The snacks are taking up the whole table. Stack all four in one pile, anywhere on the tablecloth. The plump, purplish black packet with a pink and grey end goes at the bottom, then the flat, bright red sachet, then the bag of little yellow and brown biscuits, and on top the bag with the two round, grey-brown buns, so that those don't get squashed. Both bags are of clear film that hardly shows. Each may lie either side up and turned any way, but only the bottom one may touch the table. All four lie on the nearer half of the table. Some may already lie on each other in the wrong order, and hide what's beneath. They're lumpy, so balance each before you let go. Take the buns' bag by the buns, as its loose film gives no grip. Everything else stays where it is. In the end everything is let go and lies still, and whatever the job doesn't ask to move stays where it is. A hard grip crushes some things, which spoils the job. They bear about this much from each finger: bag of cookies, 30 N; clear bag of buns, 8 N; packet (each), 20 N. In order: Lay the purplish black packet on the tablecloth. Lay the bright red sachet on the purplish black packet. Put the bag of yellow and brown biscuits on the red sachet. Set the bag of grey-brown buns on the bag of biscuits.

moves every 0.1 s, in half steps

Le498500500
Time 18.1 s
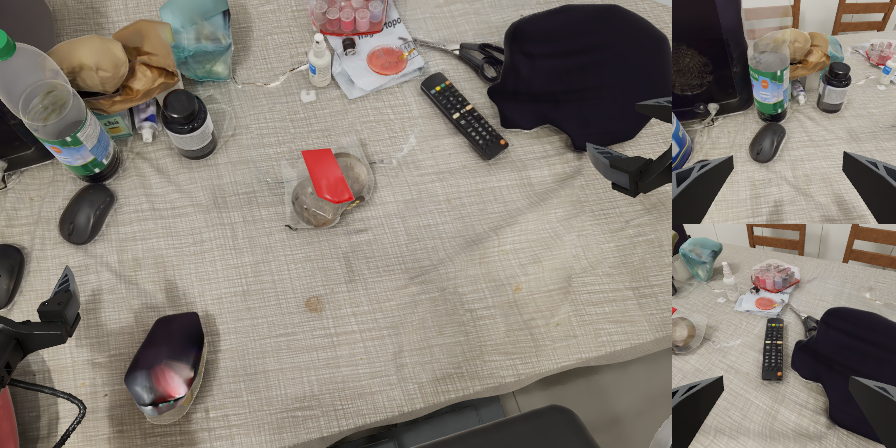C571 R584667342449558564579501561089e631601228 L412667297500556583600498502090e459655184

L498496501500502502500e491498496
L495492503501502504500e480494491
L493488504501504504500e469490484
L497484505501506506500e460486480
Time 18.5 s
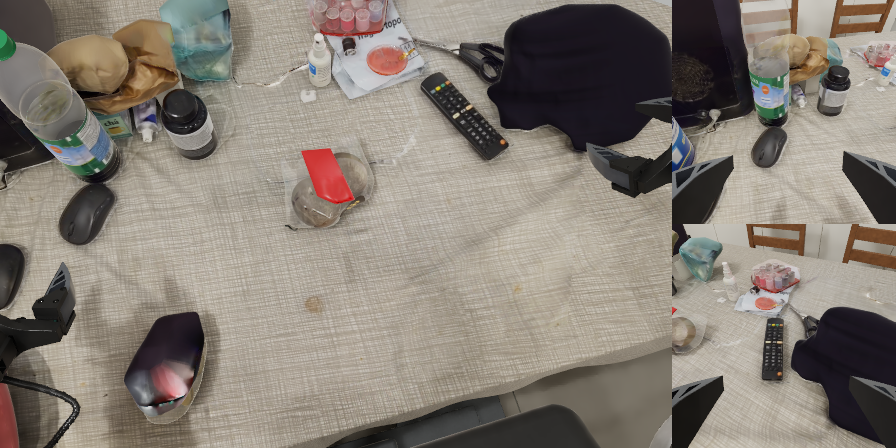C571 R584667342449558564579501561089e631601228 L411665297500555583600500500090e455654182

L492482506500508508500e450480478
L496480507501510506500e442476476
L498480510500510508500e434468474
L500480510498512508500e428462474
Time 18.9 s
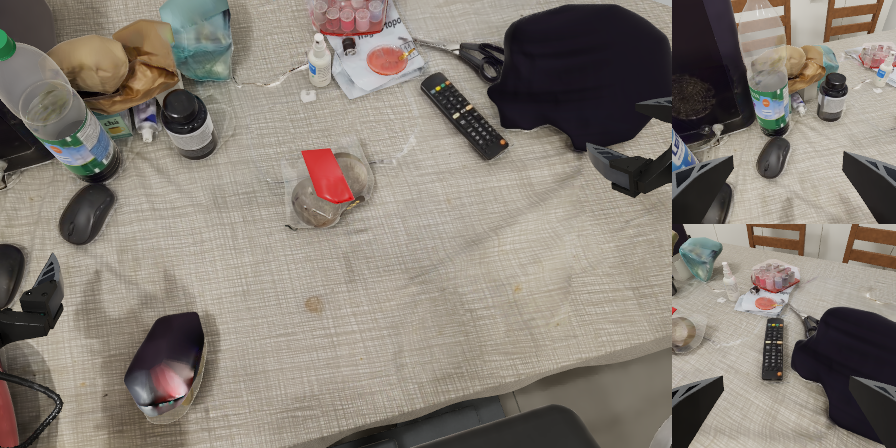C571 R584667342449558564579501561089e631601228 L410659300503554584600505494090e442648177

L507480512498514508500e423454477
L509482513496512507500e420448481
L516488512493514504500e417440486
L521490513491514502500e414432492
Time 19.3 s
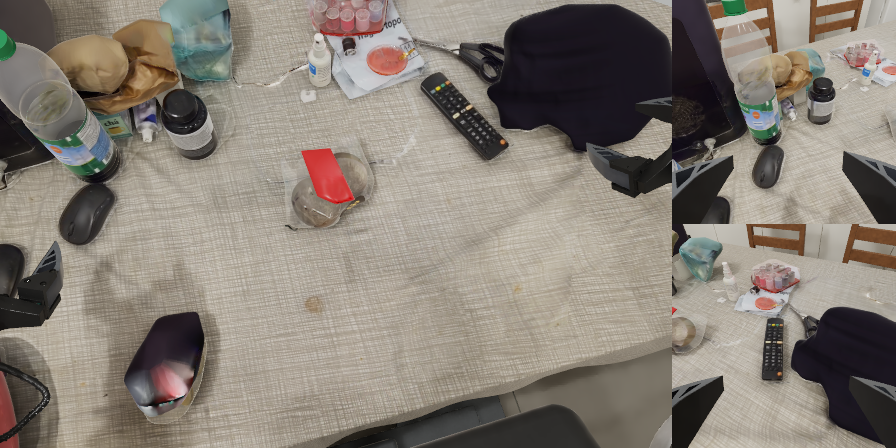C571 R584667342449558564579501561089e631601228 L413655303509556582599507485090e426638174

L523494514489514502500e414424500
L530502511487514503500e416420509
L533510508485514503500e420416516
L540516505482514500500e424412527
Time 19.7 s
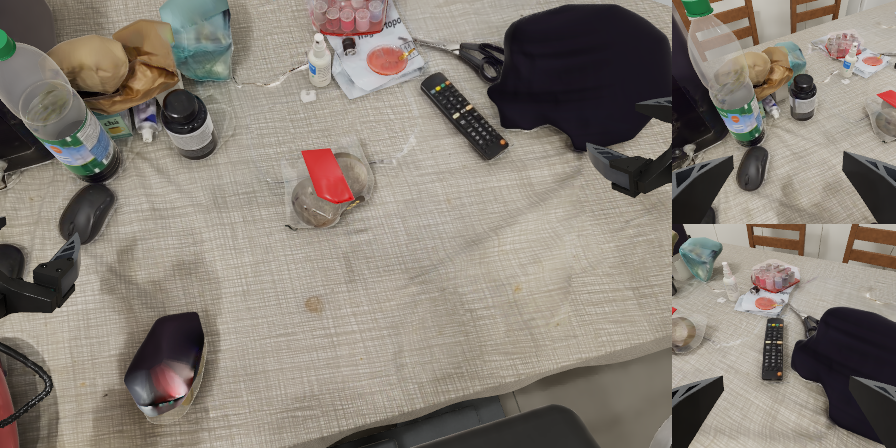C571 R584667342449558564579501561089e631601228 L419655305516563576597505475090e409622177

L539524501477510501500e429408538
L542530498475510502500e435408548
L545538492473510502500e443410558
L542542487470508503500e451412566
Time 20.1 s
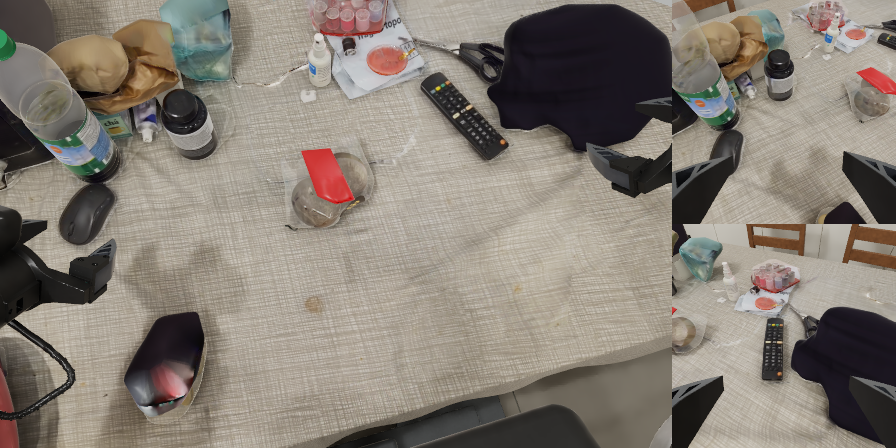C571 R584667342449558564579501561089e631601228 L428660305520575563595500470090e397604187

L540548479468506505500e460416573
L537550474468506505500e469420577
L535552467468506507500e478426581
L532554460467504509500e486434585
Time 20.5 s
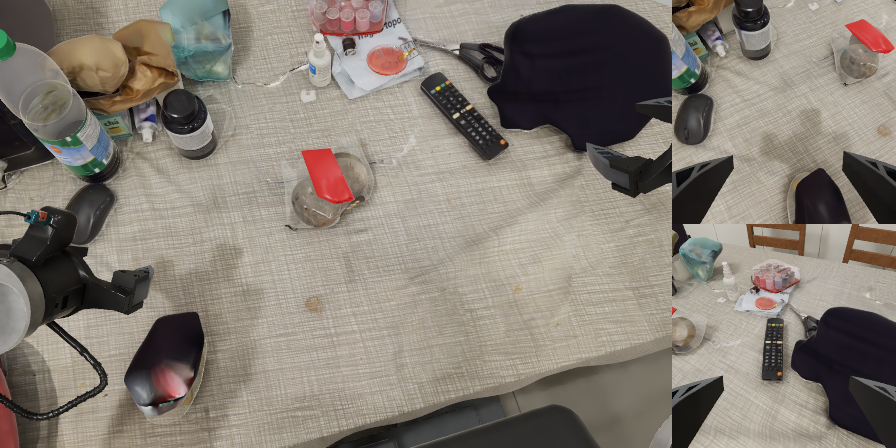C571 R584667342449558564579501561089e631601228 L436670299520588544595495468090e391588202

L526548459467504510500e494438585
L520542458468504513500e500446584
L519542453470504513500e505454581
L516540452472504514500e510462577
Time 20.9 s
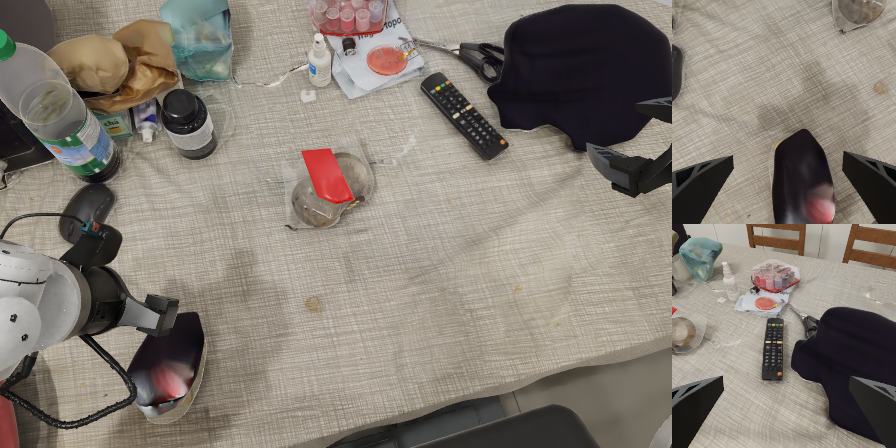C571 R584667342449558564579501561089e631601228 L440679290513597523595495468090e391578218

L512536451474504514500e514468571
L509530455476504513500e516474563
L505524460479502511500e516480555
L502520466483502510500e515484547
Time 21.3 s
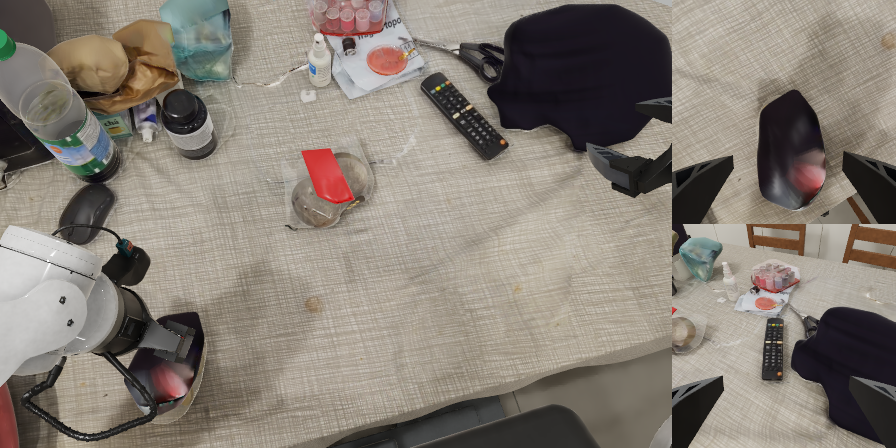C571 R584667342449558564579501561089e631601228 L442684282505600508594498467090e394573229

L500514473487502509500e513488538
L499510479490502508500e510492527
L499506487493502504500e506496516
L499502496e502498507
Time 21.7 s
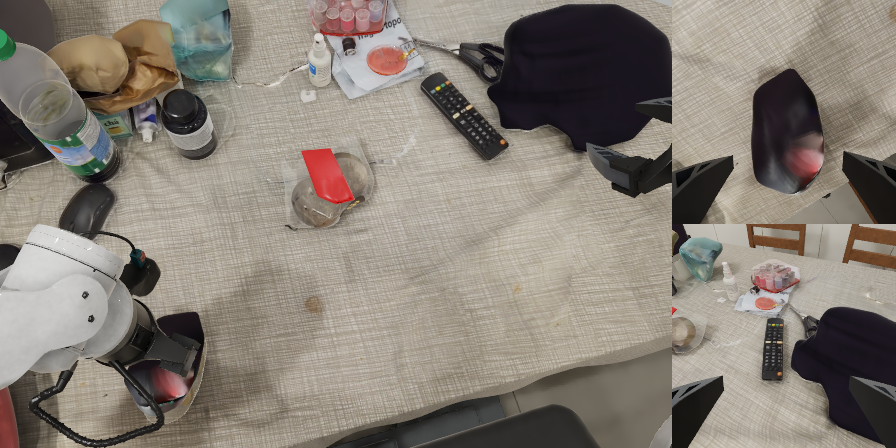C571 R584667342449558564579501561089e631601228 L442686277501600501594500466090e396571236

hold
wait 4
L502526499491502504500
L506550499480504507500
L507562496478506507500
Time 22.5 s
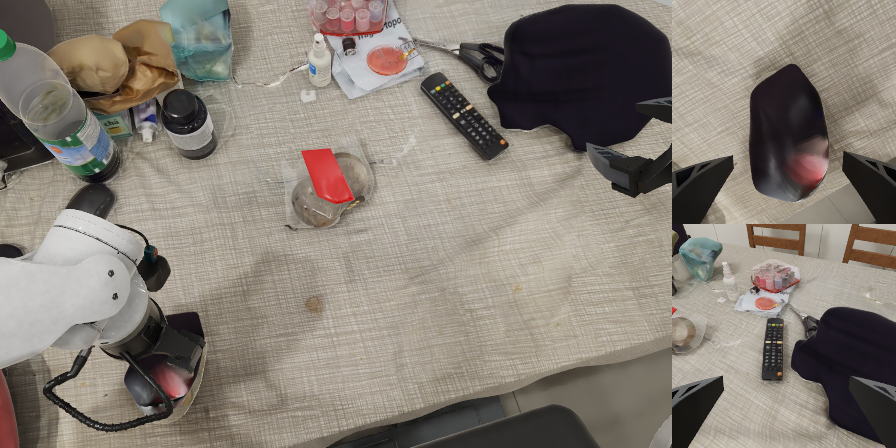C571 R584667342449558564579501561089e631601228 L442692278497600492594500465090e400572245

L506558493484504506500
L504544491489502503500e537504558
L502536492e531496542
L493530494
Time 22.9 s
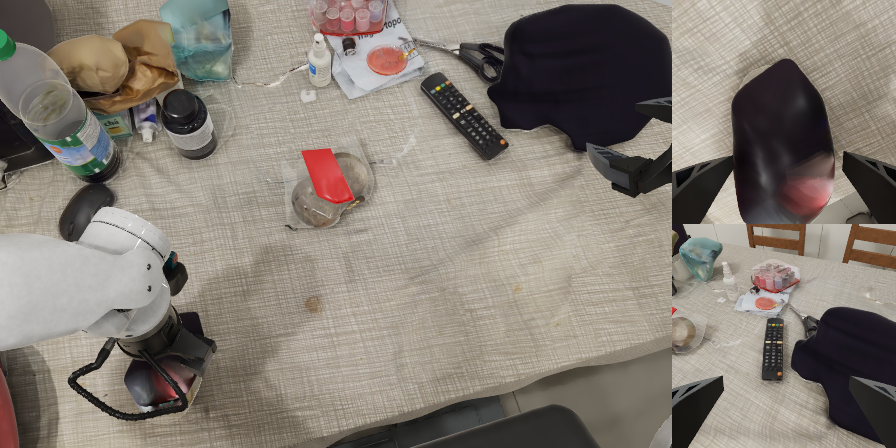C571 R584667342449558564579501561089e631601228 L443701277495599486593500463090e406574256

L496526493
L498520493
L499516494e514496518
L499514496e518492521
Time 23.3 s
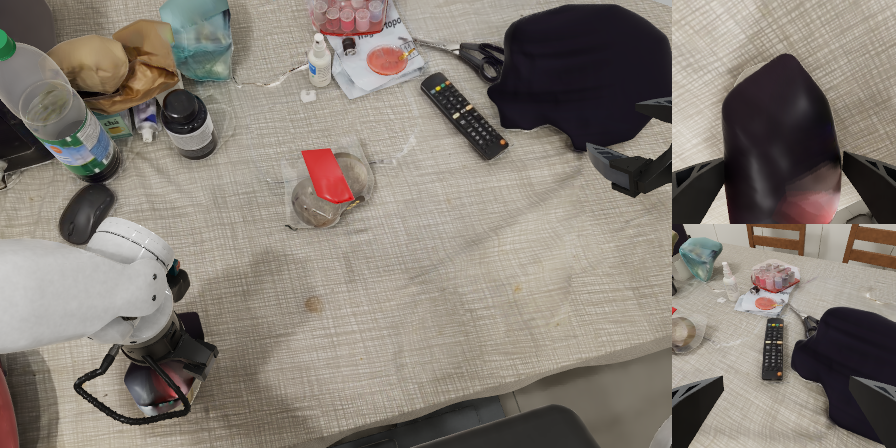C571 R584667342449558564579501561089e631601228 L443705276495599486593499463090e407576258

L497512497
L496510499
L499512498
L499512498e515496514
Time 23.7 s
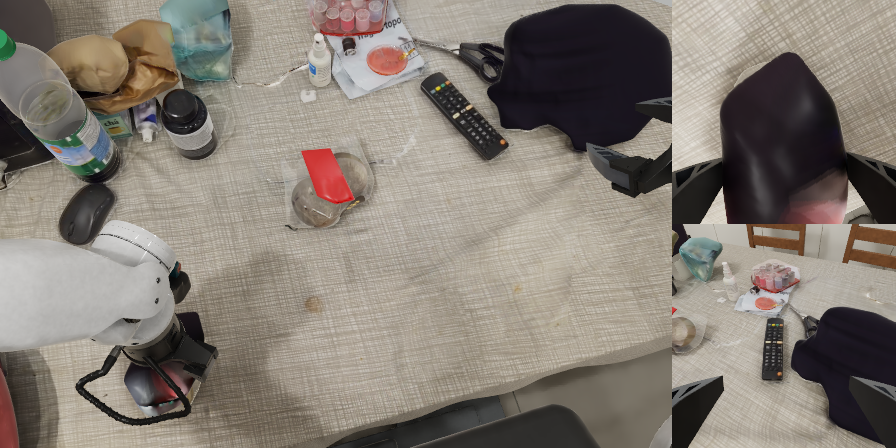C571 R584667342449558564579501561089e631601228 L443707276495599486593500463090e409576260

L499508496e517492516
L496502499
hold
hold
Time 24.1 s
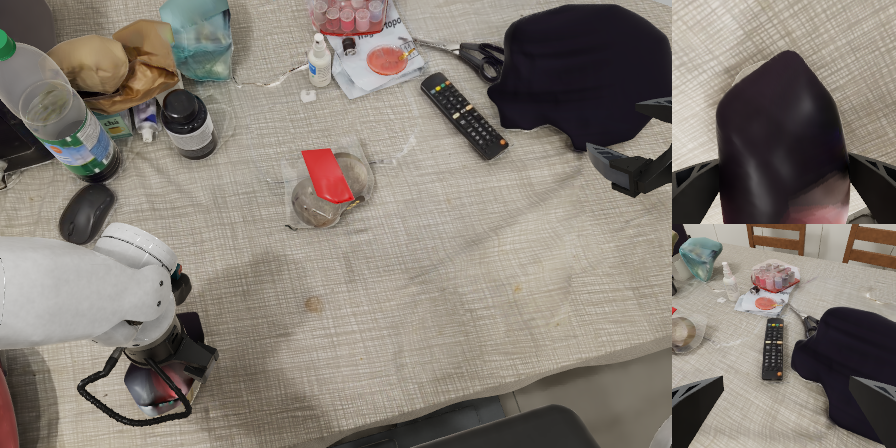C571 R584667342449558564579501561089e631601228 L443707276495599486593500463090e411575262

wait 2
L498500500500500500495
L500500500500500500495
L500500500500500500490
L500500500500500500490
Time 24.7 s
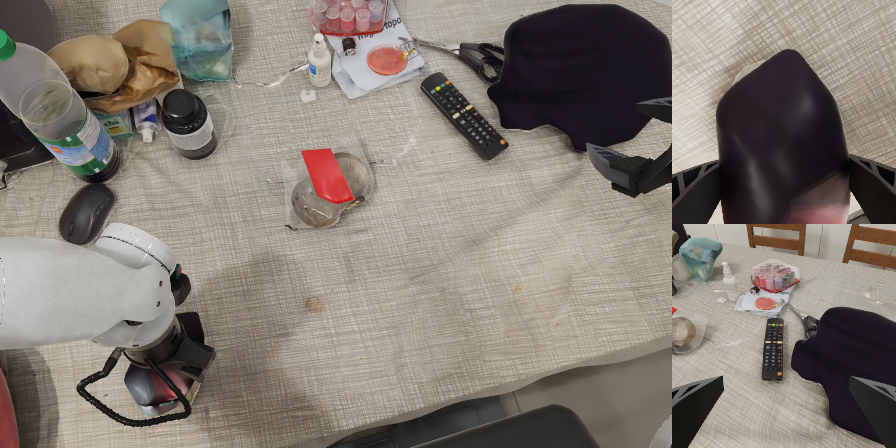C571 R584667342449558564579501561089e631601228 L443707275495599486593500463081e411575262

L500500500500500500490
L500500500500500500490
L500500500500500500490
L500500500500500500491
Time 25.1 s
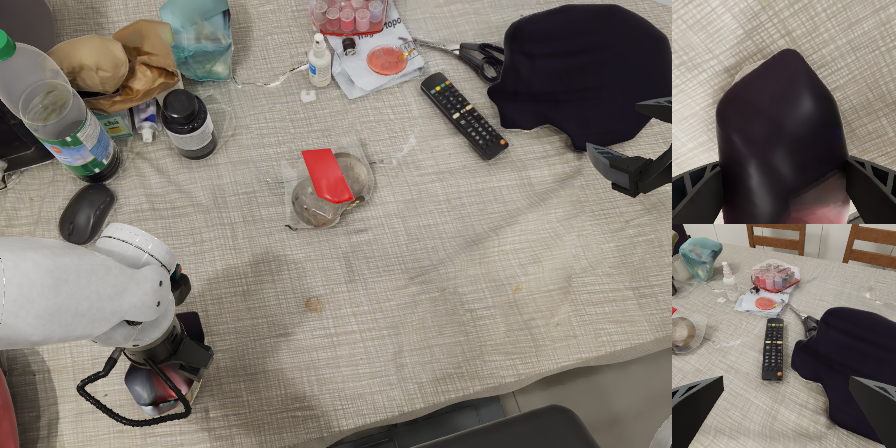C571 R584667342449558564579501561089e631601228 L443707275495599486593500463076e411575262

L500500500500500500492
L500500500500500500495
L500500500500500500495
L500500500500500500505
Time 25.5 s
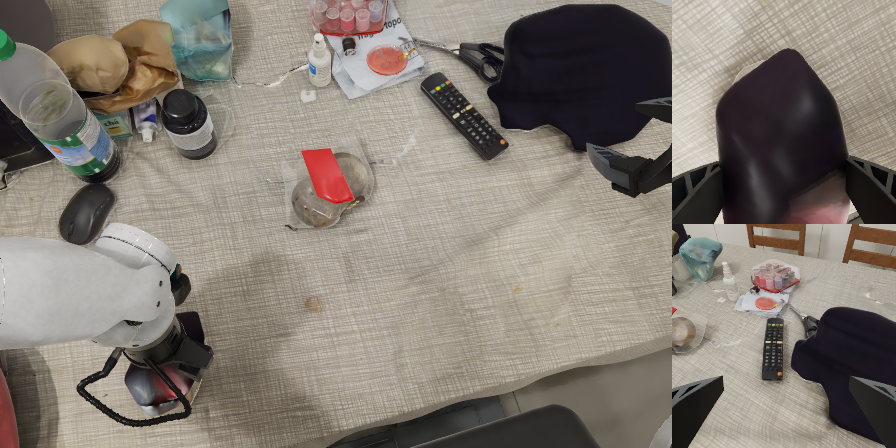C571 R584667342449558564579501561089e631601228 L443707275495599486593500463076e411575262

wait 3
L500488500
L500476500
L515456506
L529444515502500500500
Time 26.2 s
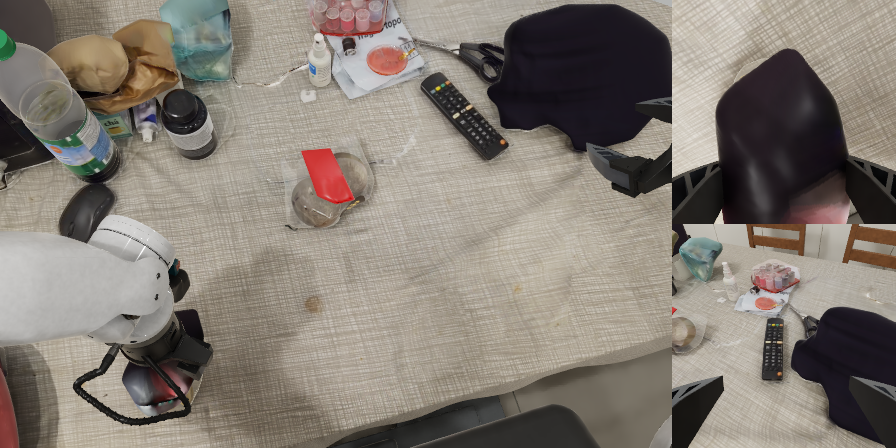C571 R584667342449558564579501561089e631601228 L444701276495599485593500464076e412571262

L569460539509502496500
L598480552514502495500
L614494554514502495500
L613500554514504495500
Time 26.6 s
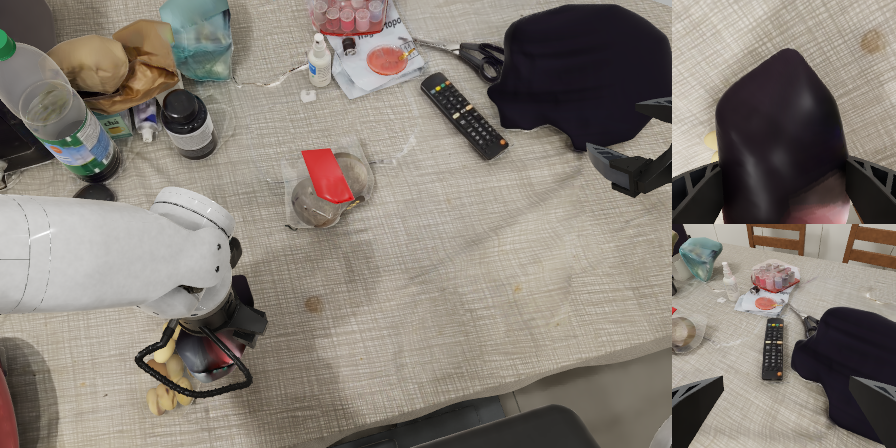C571 R584667342449558564579501561089e631601228 L463697287498600495593500464076e420570268

L604518548512504495500
L597532542509502496500e578526554
L568552525e577532549
L544564515
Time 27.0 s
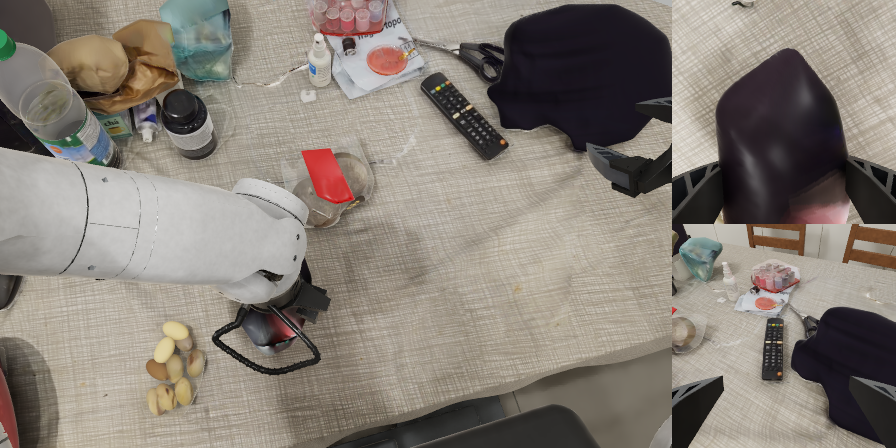C571 R584667342449558564579501561089e631601228 L480705295500600501593500464076e433575278

L520554503
L513536499
L506518499e531496509
L502508499e527486507
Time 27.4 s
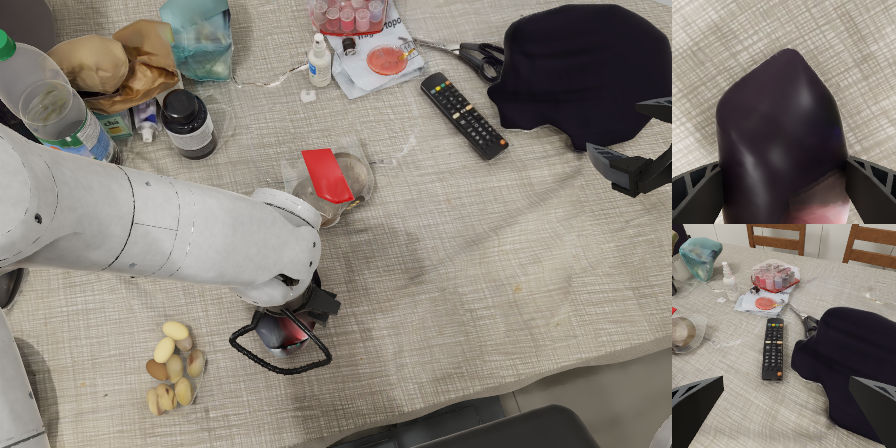C571 R584667342449558564579501561089e631601228 L482711295500600500593500464076e439580281

hold
hold
hold
hold
L500506500
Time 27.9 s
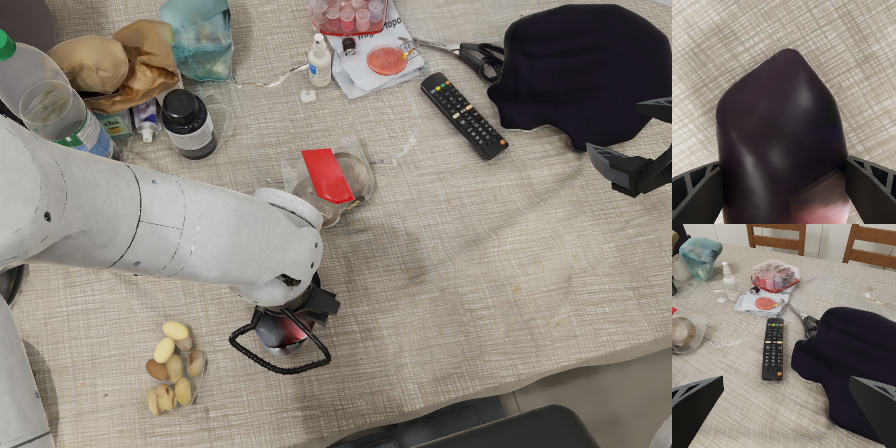C571 R584667342449558564579501561089e631601228 L482711296500600500593500463076e440579281

L500514500499500498500
L500516498
L499514496e533490508
L499512496e543486510
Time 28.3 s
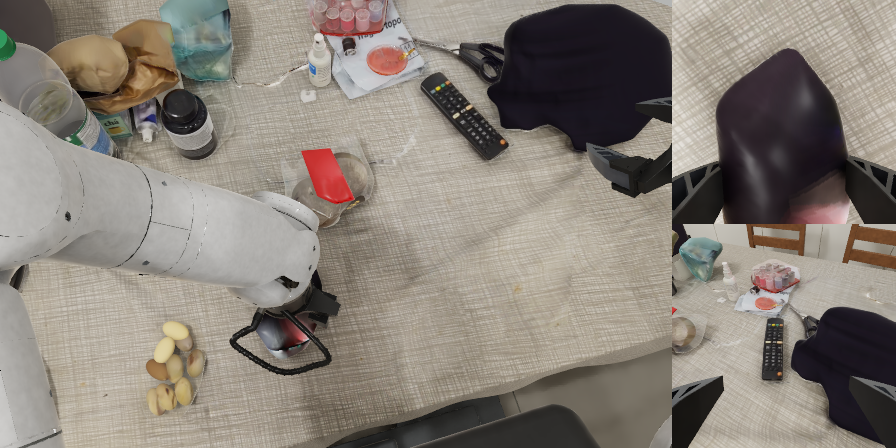C571 R584667342449558564579501561089e631601228 L483714295502600499593498464076e443580282

L496506501
L498506501
L500508500
L500510498e530494505
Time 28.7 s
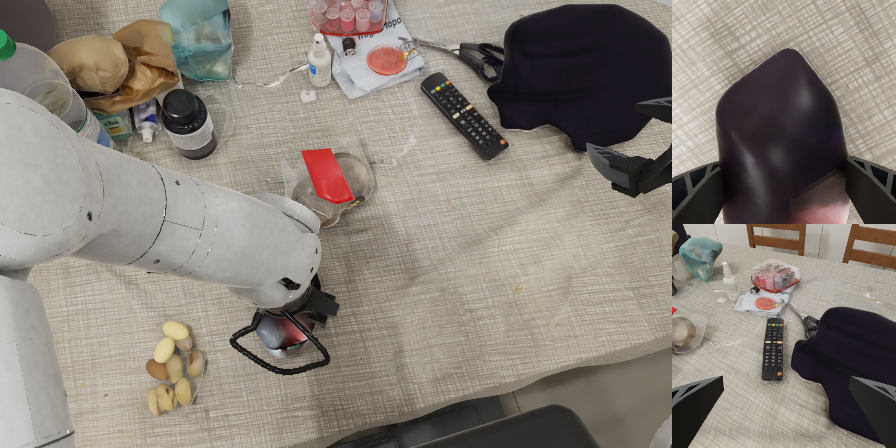C571 R584667342449558564579501561089e631601228 L482715295501600499593498464076e446579283

L500506498498502500514e530492505
L498500501500502502514
L498500501500500502509
hold
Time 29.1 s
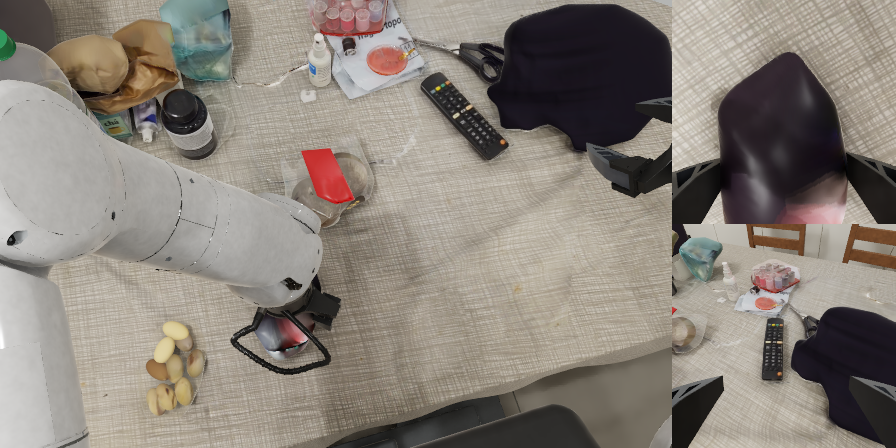C571 R584667342449558564579501561089e631601229 L482716295501600499593499463089e449578283

hold
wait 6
R482504500495502497500 L500488500
R463508499489504493500 L500478500
R414512500480504487500 L501452502
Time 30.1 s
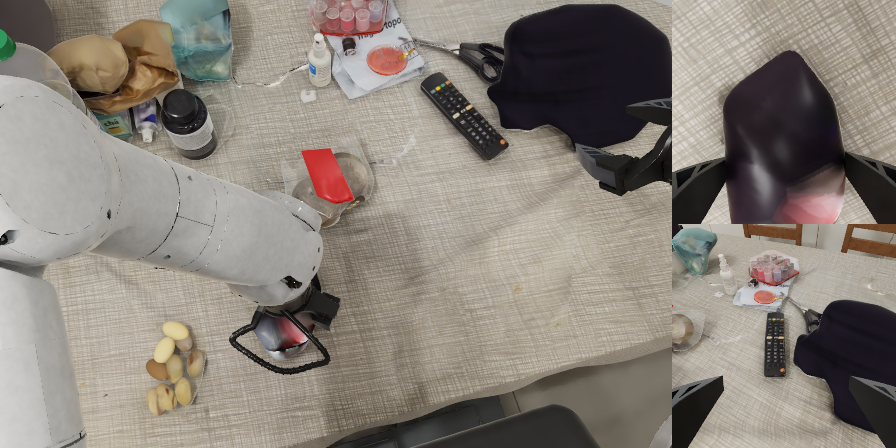C571 R580669342455564562582502558089e631601233 L482713295500600498593499463089e449575282

R383518499474508481500 L501432504
R353516496470506478500 L490418506504500499500e484424473
R351522495466506478500 L479414501
R347522494465504475500 L435418488509500496500
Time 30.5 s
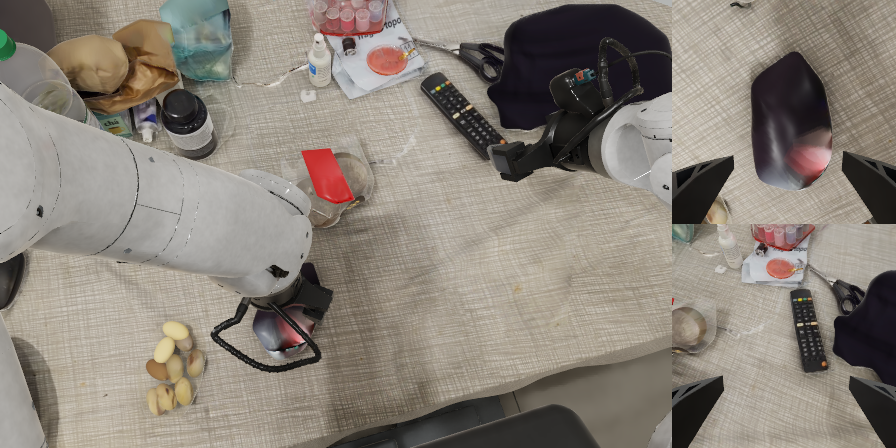C571 R557673342469581550587503549089e631596258 L480700294500600499593499463089e446563278

R351524495465504473500 L398424480516500494500
R352526499464506471500e338420710 L374432468516496494500
R350524501466506471500e310448672 L378434469516496492500
R351522503469506474500 L378434469518496494500
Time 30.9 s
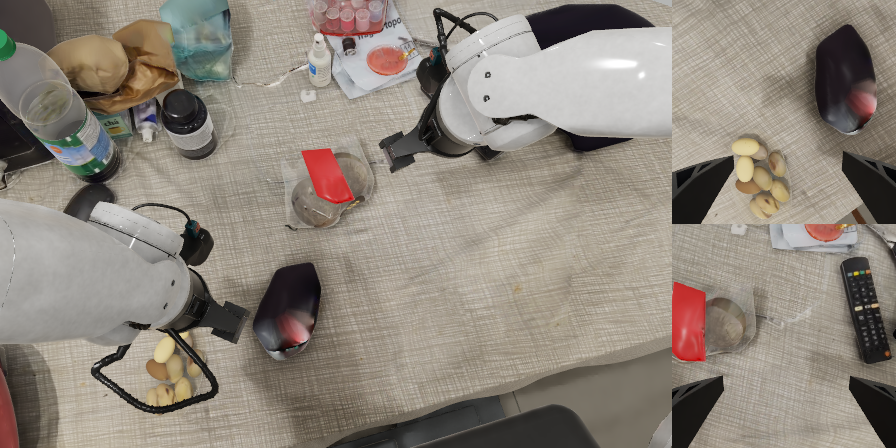C571 R525679341491597524591498541089e597581301 L454685288505599511592499462089e427547258

R353524504467508476500 L378434469518496494500e413450356
R363528506472508479500 L386436470516496494500e429462351
R371532508481506485500 L393440474516496492500
R413534504490502491500 L423456486514496495500
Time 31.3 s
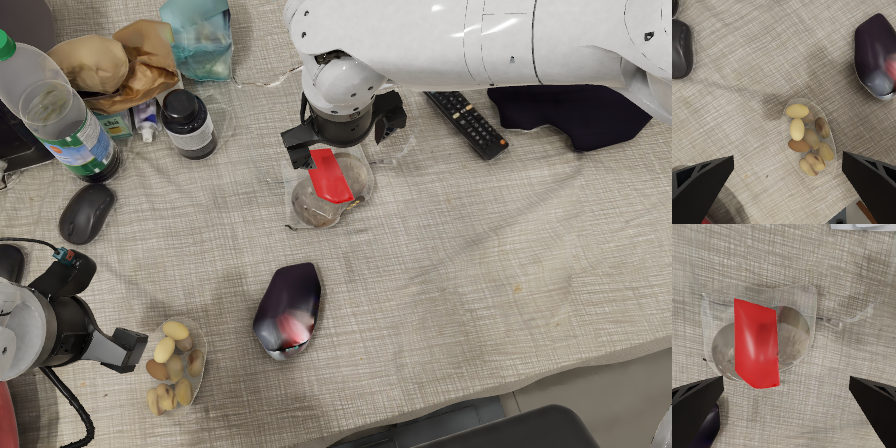C571 R502685341505600506593493537089e563584312 L433674281509598520592499461089e415539234

R446528501e450550502 L450470494509496498500
R479516501e489536502 L482484498
R489506495 L493494502
hold
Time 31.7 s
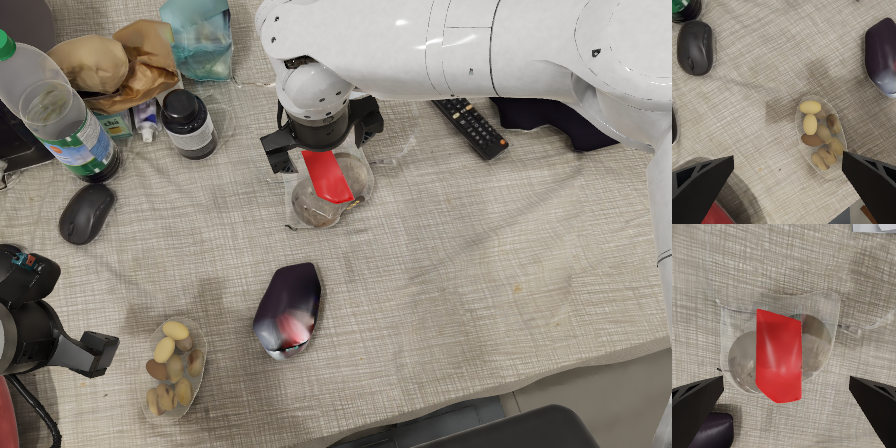C571 R496688341506600505593492537089e557591313 L426671280509597523593500463089e415537227

hold
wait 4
R498522501496500507476
R497540503493500513476
R505540505491502510487
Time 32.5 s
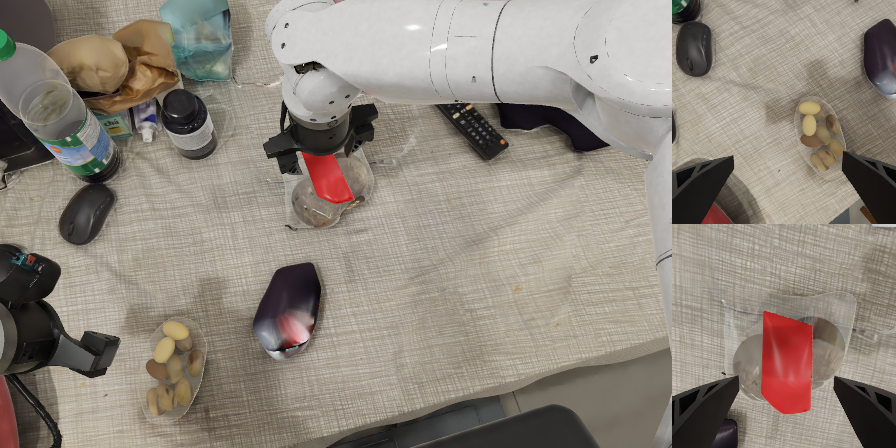C571 R495693341500600502593499538067e558594312 L427671281509597524593500463089e415537227

R503532505497502505495
R501526504e505532497
R502522500e505532497
R500518500
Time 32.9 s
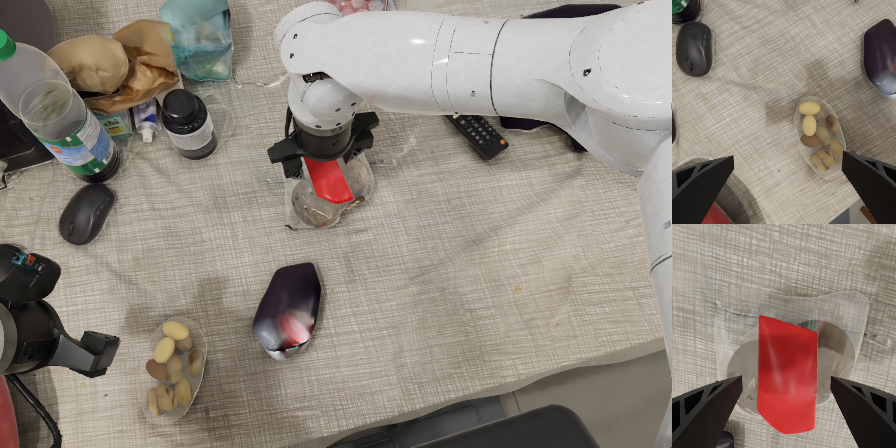C571 R495698342499600501593500537063e559599312 L427671281509597524593500463089e415537227

R501514502
R500512502
R498512500
R500510498
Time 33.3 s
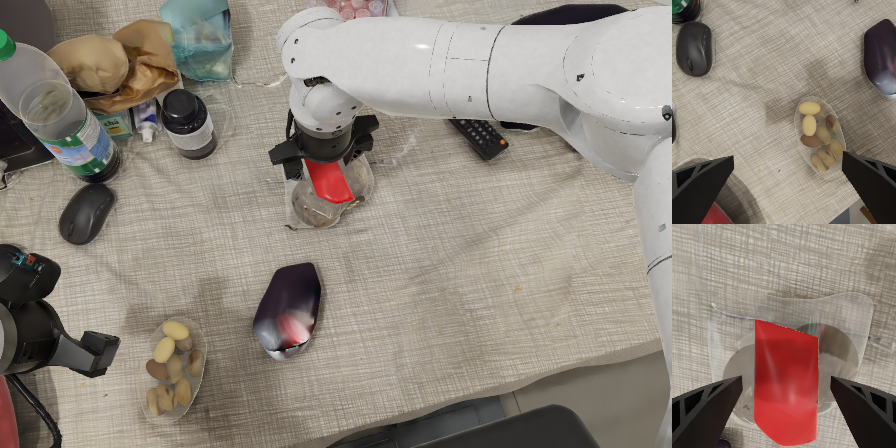C571 R495701342499600501593501537063e559601312 L427671281509597524593500463089e415537227

R502510499
R502510500
R502508500
hold
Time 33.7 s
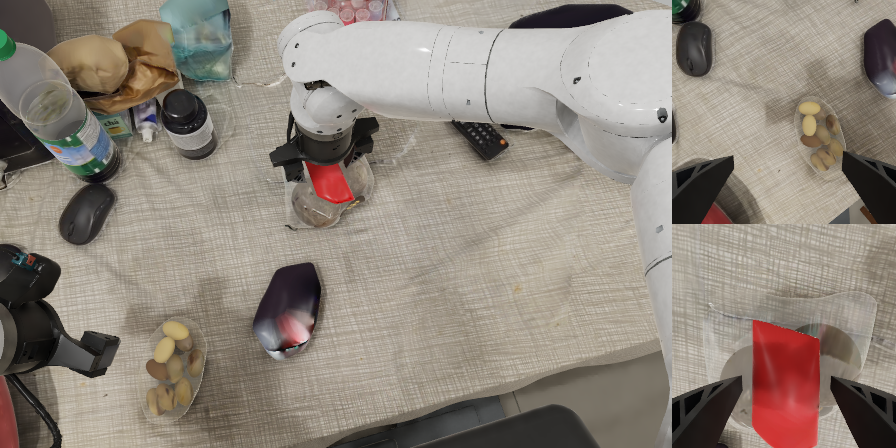C571 R495702342499600501593501537063e558601312 L427671281509597524593500463089e415537227

hold
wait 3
R500500500498500501495
R500500500498500501495
R500500500500502500490
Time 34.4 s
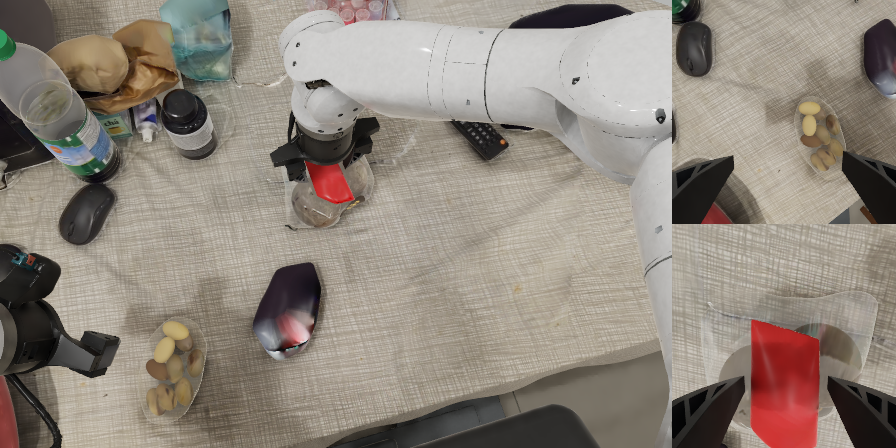C571 R495702342498600500593501537059e558602312 L427671281509597524593500463089e415537227

R498498500500502500490
R498498500500500500490
R498498500500500500490
R498500500500500500490
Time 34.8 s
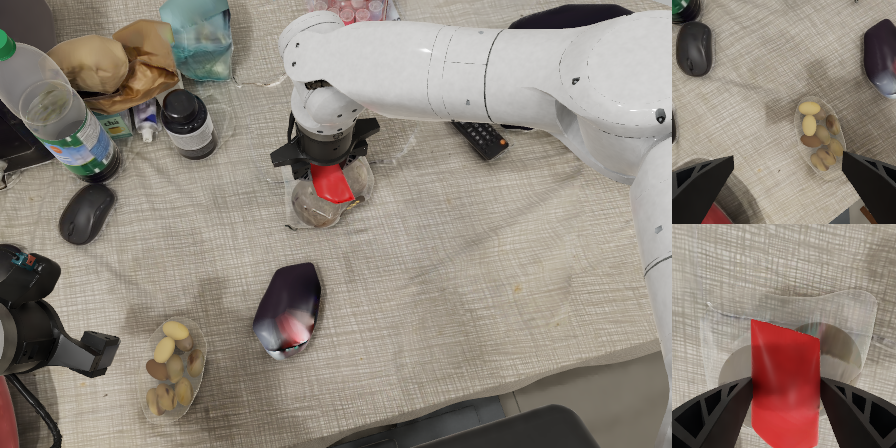C571 R495702342499600500593501536043e558602312 L427671281509597524593500463089e415537227

R500500502500500500490
R500498502500500500491
R500500500500500500492
R500500500500500500495
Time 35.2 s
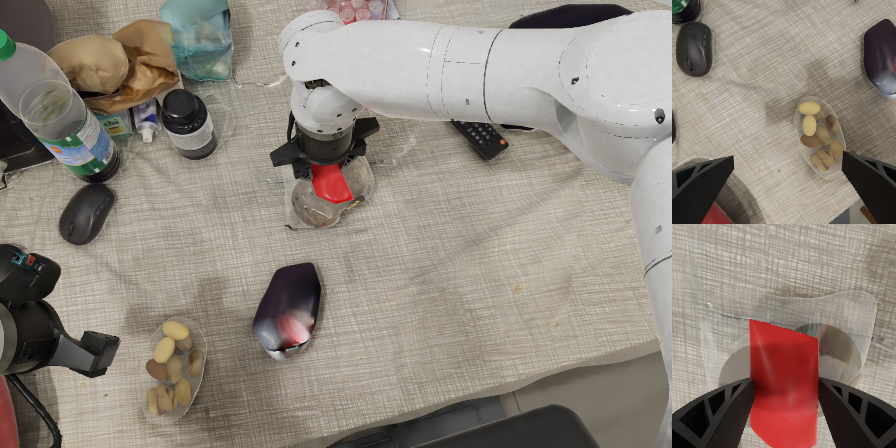C571 R495702342499600500593501536041e558602312 L427671281509597524593500463089e415537227

R500500500500500500495
R500500500500500500505
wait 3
R500488500
R500474500
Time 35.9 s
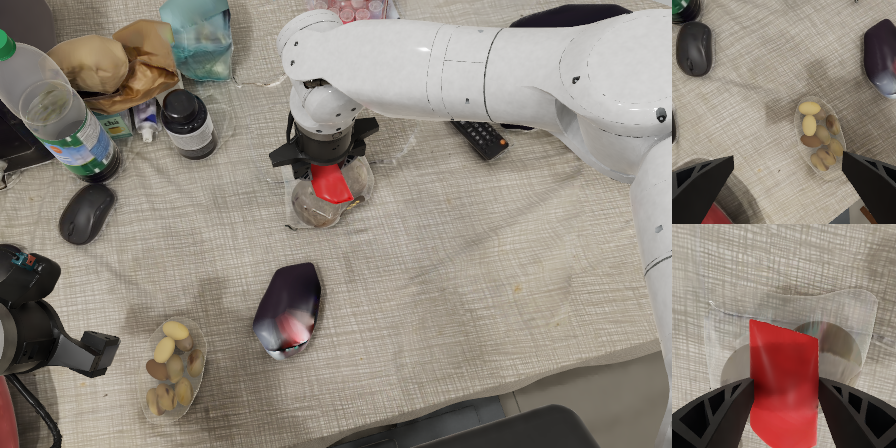C571 R495701342499600500593501537041e558601312 L427671281509597524593500463089e415537227

R495454485500498500500
R492444465500494500500
R477460423500482500500
R470482392500472500500
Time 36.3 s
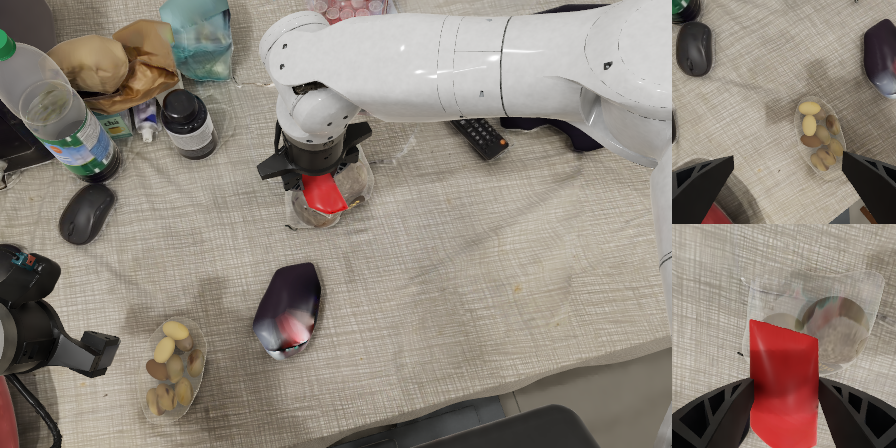C571 R491692331499600500590501544041e560596312 L427671281509597524593500463089e415537227

R467498373498466500500e494510499
R466500375500468498500e482518498
R464510376498472500500
R465520380498470500500
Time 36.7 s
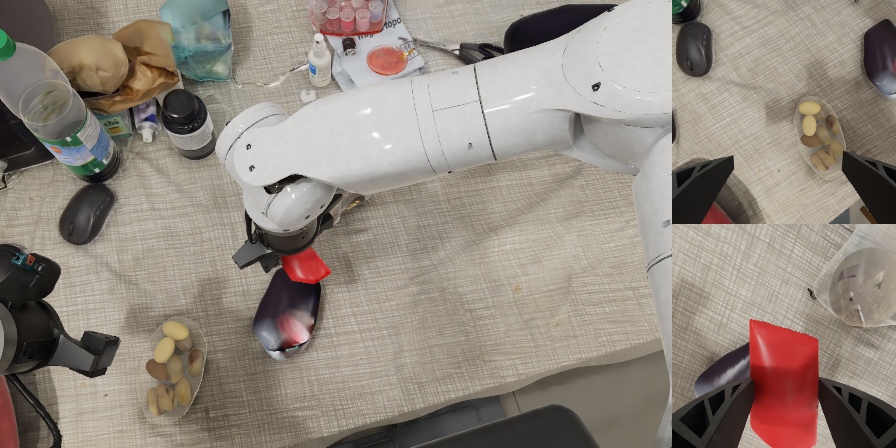C571 R484693306500600500578500562041e556599312 L427671281509597524593500463089e415537227

R477542414500482498500
R487562441500494498500
R497554468
R500536482
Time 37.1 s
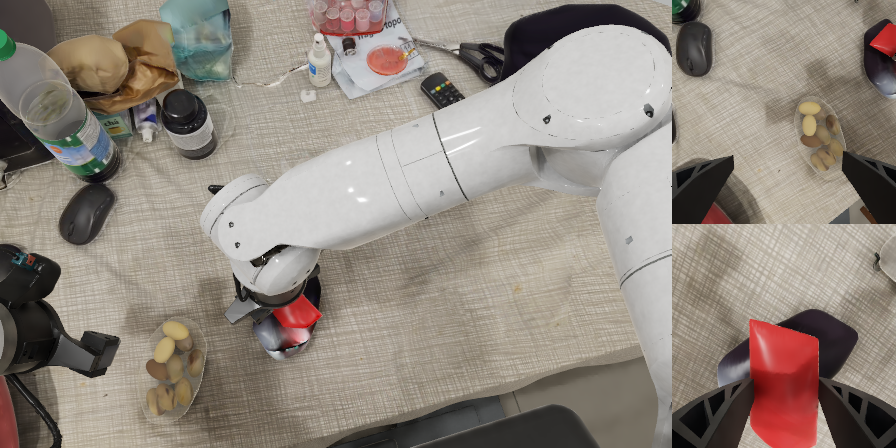C571 R481703295500600501575499566041e550604311 L427671281509597524593500463089e415537227

R501516496
R502508499
hold
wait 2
R502510499
